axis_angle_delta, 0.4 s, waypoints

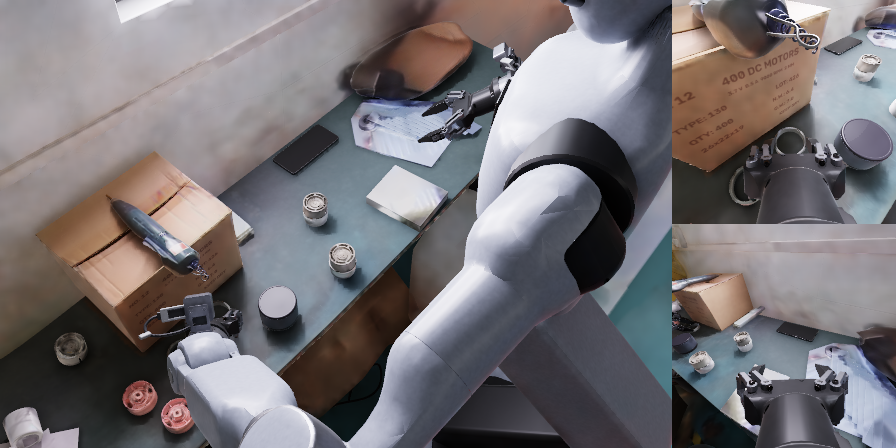R 297 -334 189, 79 20 -58, 24 -97 -1, 90. L 517 178 42, 42 -63 -65, -82 -57 2, 56. Camera 36 691 1018, 28 -62 -74, -91 -41 0

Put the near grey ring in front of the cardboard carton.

left position: 0.0 0.3 -1.0; rotation: -0.10 0.06 -0.99 0.5; gripper: 4.6
